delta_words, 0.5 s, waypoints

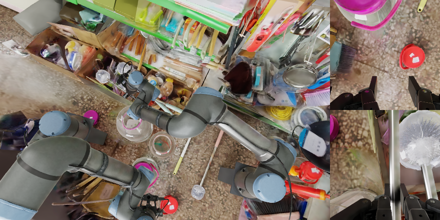R -247 1286 431, -30 95 2, 59 17 79, 15. L -80 1130 -252, 0 100 0, 100 0 -6, 46. Camera 1509, 0 97 24, 100 0 0

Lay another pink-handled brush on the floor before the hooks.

R right 20 up 218 near 11 tipaway 0 close 15 L right 0
